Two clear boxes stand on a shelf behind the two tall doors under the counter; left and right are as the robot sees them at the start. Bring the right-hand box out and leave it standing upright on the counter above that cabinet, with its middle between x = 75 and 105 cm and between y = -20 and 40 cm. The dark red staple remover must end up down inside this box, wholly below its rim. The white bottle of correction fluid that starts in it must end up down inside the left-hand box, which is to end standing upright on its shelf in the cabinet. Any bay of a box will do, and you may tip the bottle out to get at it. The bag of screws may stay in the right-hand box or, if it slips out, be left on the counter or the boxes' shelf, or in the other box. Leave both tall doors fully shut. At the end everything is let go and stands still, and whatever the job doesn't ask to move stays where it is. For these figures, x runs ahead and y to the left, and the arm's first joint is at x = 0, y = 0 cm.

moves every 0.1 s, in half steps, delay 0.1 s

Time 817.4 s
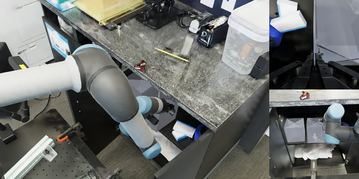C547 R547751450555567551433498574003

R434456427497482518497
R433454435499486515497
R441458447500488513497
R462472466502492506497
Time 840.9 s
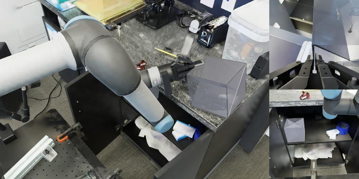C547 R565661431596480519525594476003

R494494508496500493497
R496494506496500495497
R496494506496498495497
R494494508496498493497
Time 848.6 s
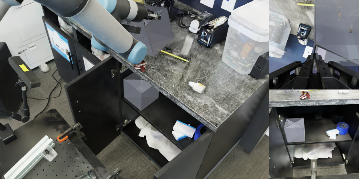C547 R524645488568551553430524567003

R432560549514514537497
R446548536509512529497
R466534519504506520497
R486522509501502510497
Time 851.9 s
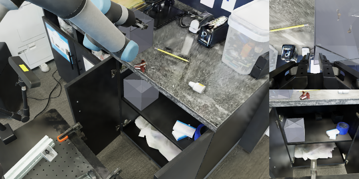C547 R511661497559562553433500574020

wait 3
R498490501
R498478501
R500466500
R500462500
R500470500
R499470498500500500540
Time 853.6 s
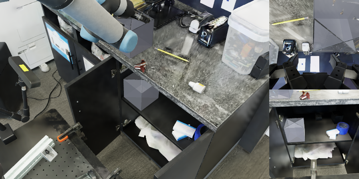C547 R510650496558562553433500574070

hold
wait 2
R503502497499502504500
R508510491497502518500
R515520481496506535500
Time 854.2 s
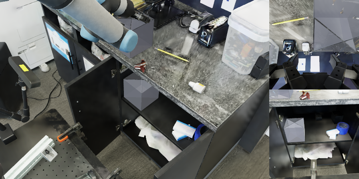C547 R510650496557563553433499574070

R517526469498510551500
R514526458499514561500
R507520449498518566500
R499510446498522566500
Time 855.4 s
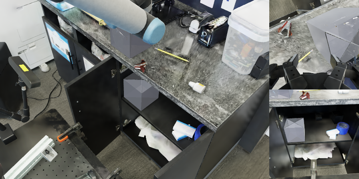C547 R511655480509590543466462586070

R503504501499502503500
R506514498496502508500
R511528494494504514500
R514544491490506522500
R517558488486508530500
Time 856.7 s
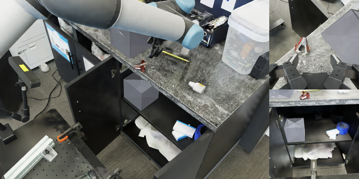C547 R517677470460589522503477597070

R497532463481518544500
R493524466481518540500
R495520470484516535500
R494516475488512529500
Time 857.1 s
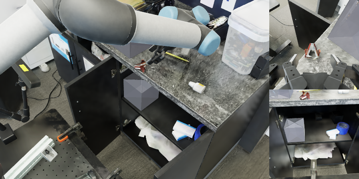C547 R516680464442579518517490598070

R494514481490508522500
R494510487494506514500
R496510493496502508500
R497510497
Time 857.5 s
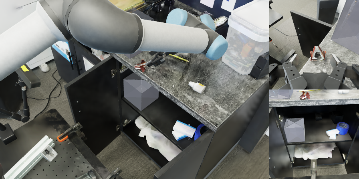C547 R516681461432571517524499597070

R497510499
R496510499
R496510499
R497508499
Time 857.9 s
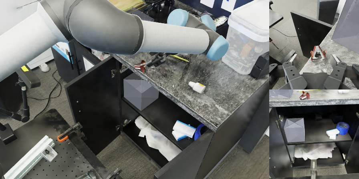C547 R516681460431571517524500597070

R498506501
hold
hold
hold
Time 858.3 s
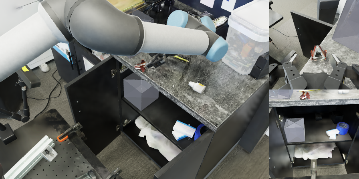C547 R516682460431570517524500597070

hold
R496508508500498500500
R492516515500494500500
R490522522500490500500
R492522520500490500500
R490524516500494500500
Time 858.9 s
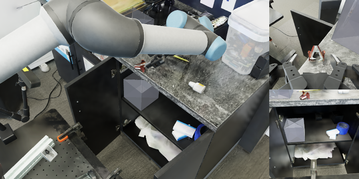C547 R515685463430570514520500598070

R486528509
R489522506500498500500
R489522504
R489522504
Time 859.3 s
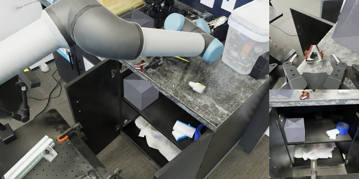C547 R513689464430570513518500598070

R488522502
R490516501
R492512501
R492512502
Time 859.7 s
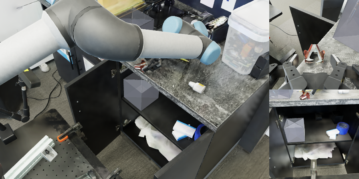C547 R511692465430570512518500598070

R494512502
R494508502
R496504501
hold
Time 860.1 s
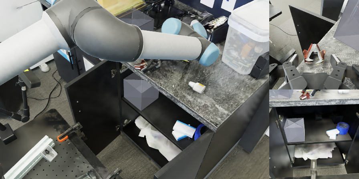C547 R511694465430570512518500598070

hold
R498500501500500500460
R498500501500500500460
R500500500500500500460
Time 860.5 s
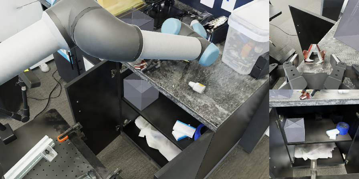C547 R511694465430570512518500598061

R500498500500500500460
R500498500500500500460
R500500500500500500471
R500500500499500498472
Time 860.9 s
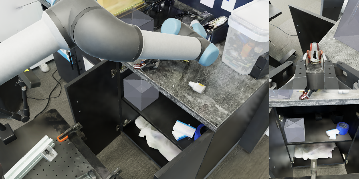C547 R511694465430570512518500598028

R500500500499500498472
hold
hold
hold
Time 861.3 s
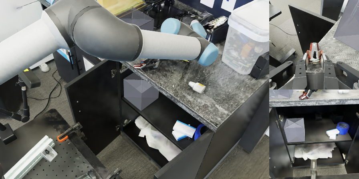C547 R510694465430571512518500598028

hold
R500488500
R500476500
R502464499
R502462499
R503460501
R503464501
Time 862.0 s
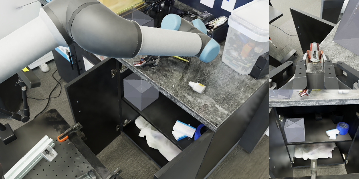C547 R510689465430571512518501598028

R503474501
R503486501
R503490501
R503492501
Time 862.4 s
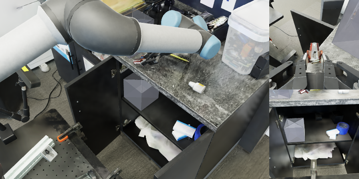C547 R510687465430571512518501598028

R503492501
R503492501
R503494501
R502496499
hold
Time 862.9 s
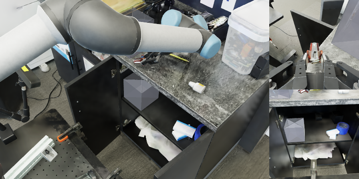C547 R510686465430571512518500598028

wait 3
R502490506499500498490
R506462519494504489490
R507426535486508477490
R508390552481514466490
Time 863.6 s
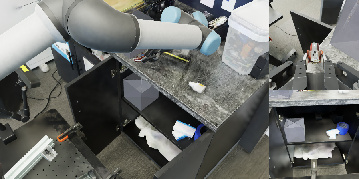C547 R511682467434574511519502598028

R505370561481520460490
R501358563485524459490
R497362558490526461490
R494382546494522468490
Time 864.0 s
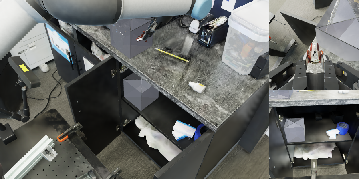C547 R512658478455589510532506594028

R495424531498516480490
R496466514499506492490
R497494505
hold
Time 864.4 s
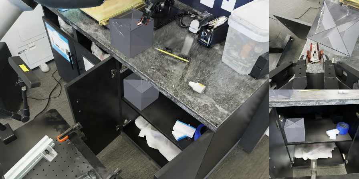C547 R512645483467594511541503591028

hold
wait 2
R497502505497504499490
R492504515492510494490
R486506530487522485490
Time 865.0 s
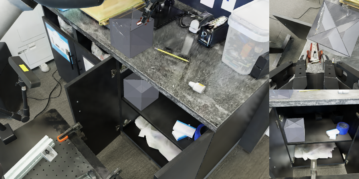C547 R511645483468594511542504591028

R480508542483530478490
R476506550483538474490
R475500554485540473490
R477500552490538474490
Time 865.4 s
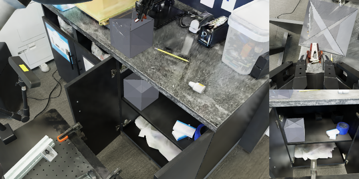C547 R508645491483598506560505580028

R481498544493532479490
R486502528496522487490
R494506513498510494490
R499508503
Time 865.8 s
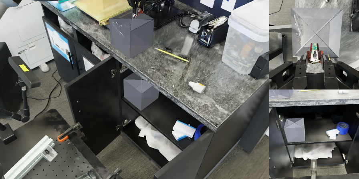C547 R505644498496600504574500567028

R500508500
R499508498
R499508498
R499508498
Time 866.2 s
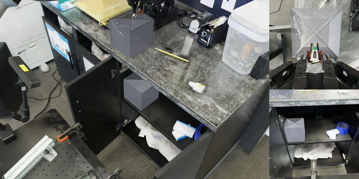C547 R505644498496600505574500567028

R500506500
R500504500
hold
hold
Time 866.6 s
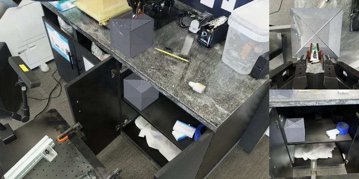C547 R504644498496600504574500567028

hold
R504512501
R507524502
R509532503
R509524501
R506524500
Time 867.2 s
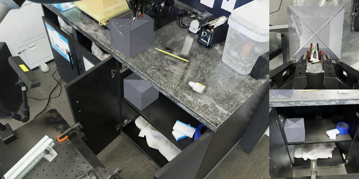C547 R505649499496600504574500567028

R506526500
R506534498
R506534498
R503534497
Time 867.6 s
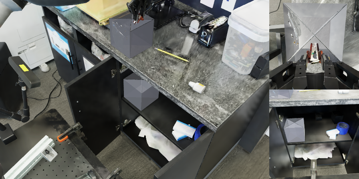C547 R505653499496600504574500567028

R503534497
R503534497
R506534498
R505530496
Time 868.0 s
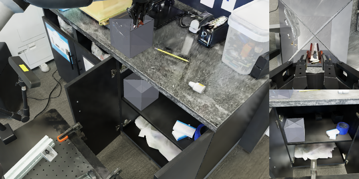C547 R505659499496600504574500567028

R503524497
R503516497
R505514496
R505508496
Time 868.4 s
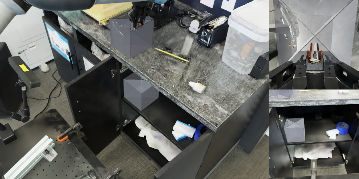C547 R505663499496600504574500567028

R503504497
R504502499500502500523
R504502499500502500523
R504502499500502500523
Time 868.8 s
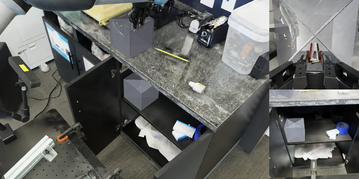C547 R505664499496600504574500567031

R504500499500500500516
hold
hold
hold
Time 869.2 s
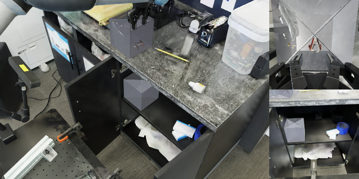C547 R506664499496600504574500567051

hold
hold
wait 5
R500488500
R500476500
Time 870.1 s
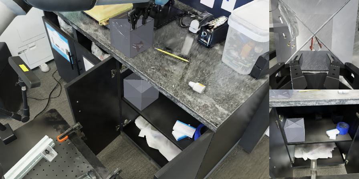C547 R506664499496600504574500567051

R500466500
R500460500
R501456502
R503464501
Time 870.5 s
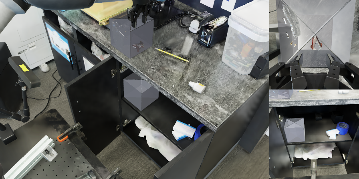C547 R506661499496600504574501567051

R503464503501500497513
R501460502501500497513
R501452502501500497512
R499452503
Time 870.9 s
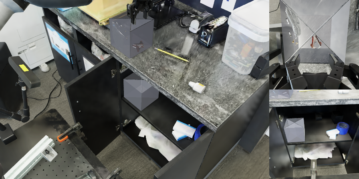C547 R506655498496600503574501567063

R499452504
R499464504
R499476504
R499486503
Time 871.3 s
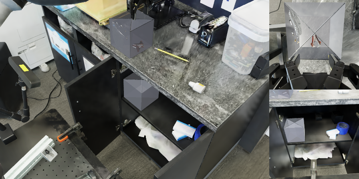C547 R506651498496600503574501567063

R499486503
R499490503
R499496503
R499498503
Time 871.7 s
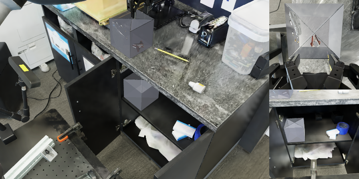C547 R506649499497600504574500567063

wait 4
R512506492499500504500
R547526468502498512500
R596556433505496523500
R641584396511494534500
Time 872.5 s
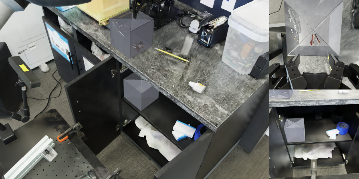C547 R511651496492600505574502567063

R672600361518494543500
R685606336527496544500
R687606316536500541500
R674598310543504535500
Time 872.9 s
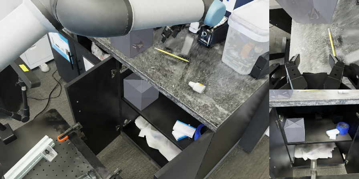C547 R541666471468593517570511571063

R658586311545508528500
R632570328542510520500
R600556361534510514500
R560538407521506508500
